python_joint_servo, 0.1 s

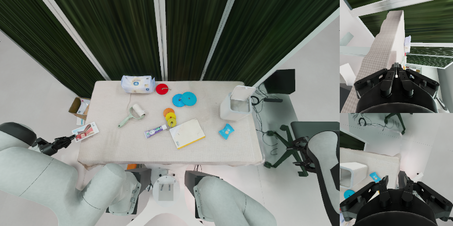R joints -29 -40 -25 -151 -17 113 -10, 189 -545 300, 0 0 -100, -98 -22 0, 50. L joints 59 49 24 -107 -63 78 31, 257 629 43, 67 -69 -28, 20 -19 96, 2. Camera 129 -9 889, 36 2 -93, 5 -100 0
right.servo_j([-0.514, -0.700, -0.438, -2.638, -0.303, 1.970, -0.170])
right.gripper.move(0.050)
left.servo_j([1.022, 0.857, 0.426, -1.876, -1.093, 1.358, 0.536])
left.gripper.move(0.002)

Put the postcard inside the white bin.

left.servo_j([1.020, 0.850, 0.425, -1.884, -1.098, 1.364, 0.538])
left.gripper.move(0.000)
